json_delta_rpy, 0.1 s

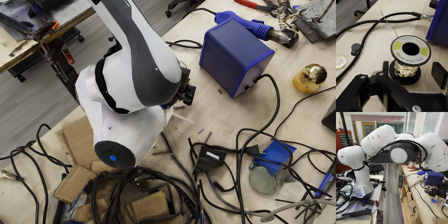R 596 -15 29, -30 80 -52, 94 35 1, 66. Camera 824 -305 555, -30 33 -89, 75 66 0

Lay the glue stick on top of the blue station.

{"arm": {"position": {"x": 3.0, "y": -5.0, "z": 5.4}, "rotation": {"roll": -1.1, "pitch": -1.8, "yaw": 2.7}}}
